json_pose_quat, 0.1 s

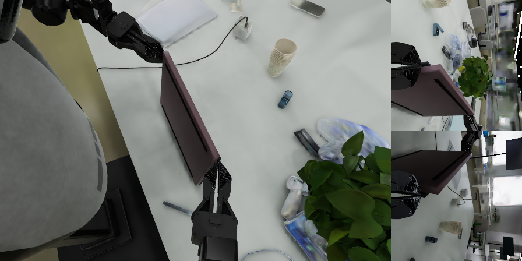R 300 -89 215, 48 84 -26, 87 -49 0, 0. L 283 253 214, 58 -77 -27, -80 -60 -1, 0. Camera 205 -188 706, 15 37 -92, 93 -37 0
{"right": {"position": [0.300, -0.089, 0.215], "rotation": [0.307, -0.687, -0.398, -0.525], "gripper": 0.000}, "left": {"position": [0.283, 0.253, 0.214], "rotation": [0.265, 0.711, -0.358, 0.544], "gripper": 0.000}}

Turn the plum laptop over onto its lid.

{"right": {"position": [0.306, -0.084, 0.211], "rotation": [0.311, -0.686, -0.403, -0.520]}, "left": {"position": [0.286, 0.244, 0.210], "rotation": [0.275, 0.709, -0.366, 0.536]}}
